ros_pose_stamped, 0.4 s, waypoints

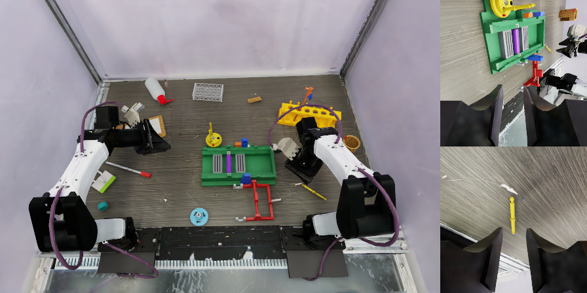R 198 -310 75, 5 1 -100, 78 -63 3, 31. L 271 177 188, 39 -73 -56, -9 -63 77, 26. Camera -171 -29 950, 50 2 -87, -1 -100 -3
right_pose: {position: {x: 0.1977, y: -0.3100, z: 0.0752}, orientation: {x: 0.903, y: 0.430, z: 0.024, w: 0.005}}
right_gripper: {position: 0.0312}
left_pose: {position: {x: 0.2713, y: 0.1771, z: 0.1877}, orientation: {x: 0.882, y: 0.045, z: 0.199, w: 0.425}}
left_gripper: {position: 0.0263}

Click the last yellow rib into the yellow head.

right_pose: {position: {x: 0.1866, y: -0.3109, z: 0.0726}, orientation: {x: 0.899, y: 0.438, z: -0.001, w: 0.000}}
right_gripper: {position: 0.0310}
left_pose: {position: {x: 0.2657, y: 0.1950, z: 0.1908}, orientation: {x: 0.844, y: -0.108, z: 0.352, w: 0.390}}
left_gripper: {position: 0.0270}
